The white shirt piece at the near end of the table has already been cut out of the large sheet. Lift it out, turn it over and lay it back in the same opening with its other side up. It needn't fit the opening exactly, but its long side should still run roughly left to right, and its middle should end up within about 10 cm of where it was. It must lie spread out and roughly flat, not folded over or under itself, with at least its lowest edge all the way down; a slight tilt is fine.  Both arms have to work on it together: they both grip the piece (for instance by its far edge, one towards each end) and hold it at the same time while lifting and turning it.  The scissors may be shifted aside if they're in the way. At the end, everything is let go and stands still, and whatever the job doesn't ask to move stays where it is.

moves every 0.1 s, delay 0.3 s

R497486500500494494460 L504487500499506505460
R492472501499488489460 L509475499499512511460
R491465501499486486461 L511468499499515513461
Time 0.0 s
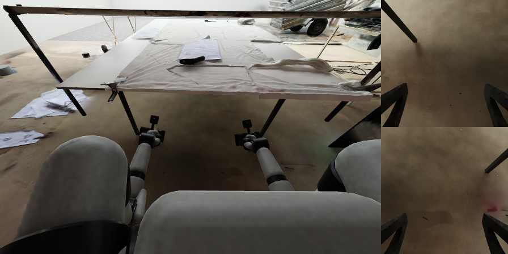C546 R583663386511566574598480503089e574608269 L443659389487565575597523497089e453607271

R493467501498486486482 L508469499498514513482
R493465502499486486500 L508469499498514514500
R494463503499486486500 L509468499499515514500
R493464502499486486500 L509469499499515513500
R494464502499485486500 L508469499498514514500
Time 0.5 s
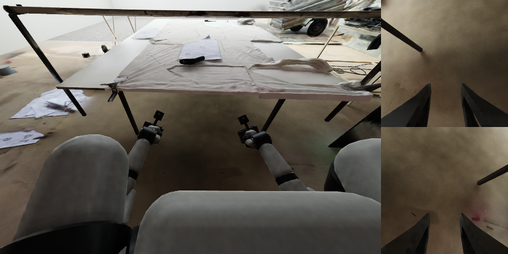C546 R579653385510566574591464520035e582605268 L447648388489565575590538481035e445604270

R494464502499485486500 L509468499498514514500
R495464502499486486500 L509467499498515513500
R494463502499487486500 L507468499498515514500
R493463502499487486500 L507469498498514514500
R494462502500486486500 L508468498498514514500
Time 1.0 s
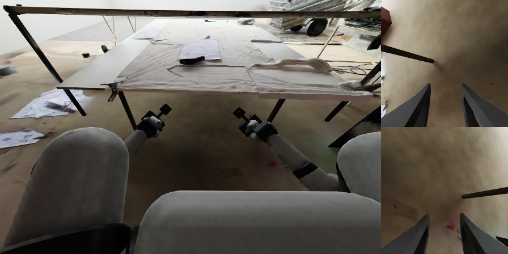C546 R574634386506565575570443544036e597593271 L453631388493564577569559457036e431592272

R495462503500486486500 L508467499499514514500
R494462503499486485500 L507467499499514514500
R492461503499486486500 L508467499498514513500
R492459503500486486500 L509467499498514513500
R492460503501485486500 L509466500499514514500
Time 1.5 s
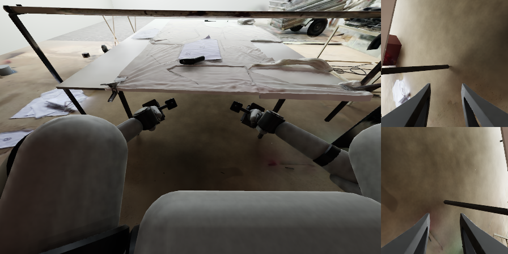C546 R571618386503566575541431559036e607575276 L457615387496565576540571442036e421574277

R491462502500485486500 L510467499499515514500
R492461502500486486500 L510467498498514513500
R494474502500491492500 L505480498499508508500
R497488502501497498500 L502493499500503503500
L501504497
